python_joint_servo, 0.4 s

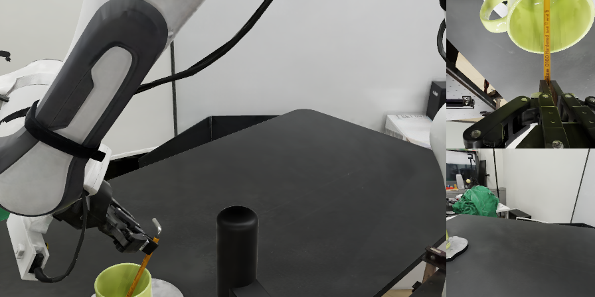R joints 60 23 -25 -118 -17 108 149, 420 184 170, -15 -61 -78, 97 -25 1, 7. Camera -108 513 625, 66 -61 -43, -68 -74 0
arm.servo_j([1.045, 0.399, -0.433, -2.061, -0.296, 1.880, 2.598])
arm.gripper.move(0.007)

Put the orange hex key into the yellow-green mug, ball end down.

arm.servo_j([1.054, 0.452, -0.443, -2.033, -0.238, 1.896, 2.590])
arm.gripper.move(0.000)
